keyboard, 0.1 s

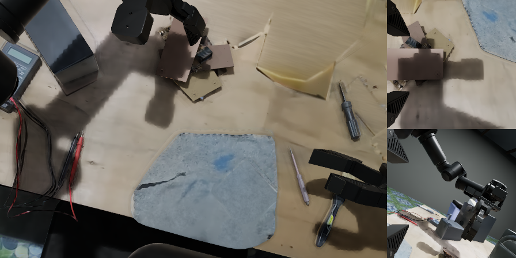R 286 655 60, -97 0 25, 12 87 48, 94. L 56 756 314, 31 94 -14, -90 33 27, 87. Camera 854, 13 98 18, 99 -13 0

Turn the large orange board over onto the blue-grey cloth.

R> x1 L> d4 f6 w13 i2 q1 j1 x1
